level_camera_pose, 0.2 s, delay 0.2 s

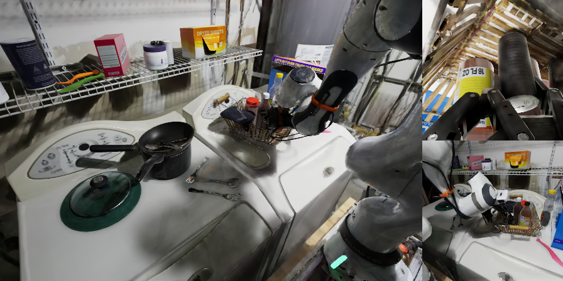R 286 470 814, 2 82 57, -100 0 4, 40. Camera 557, 1 58 81, 100 -3 0
R571618453502582557400500504040

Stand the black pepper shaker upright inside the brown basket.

R572620454503582557400500505001
